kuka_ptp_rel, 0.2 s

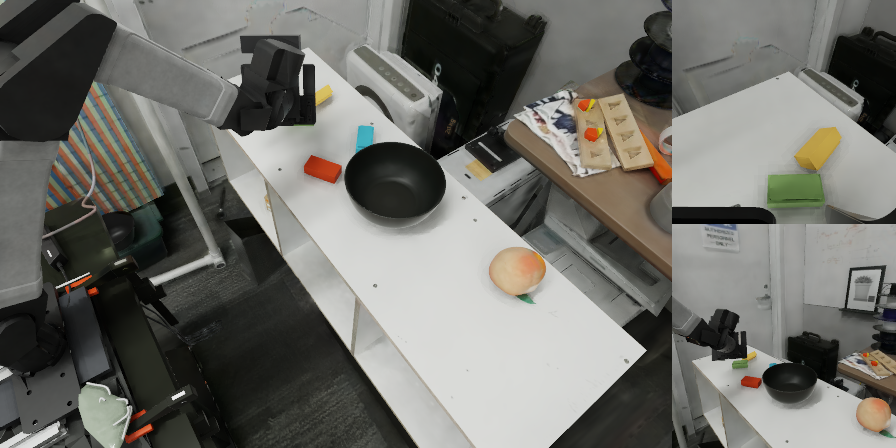R joints 17 126 76 17 -33 -22, 499 230 361, 52 72 -47, 82 -57 3, 74. Camera 247 -348 897, 30 47 -83, 85 -53 0

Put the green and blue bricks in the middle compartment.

PTP_REL {A1 -0.54, A2 0.87, A3 1.29, A4 -0.70, A5 -0.70, A6 -0.48}
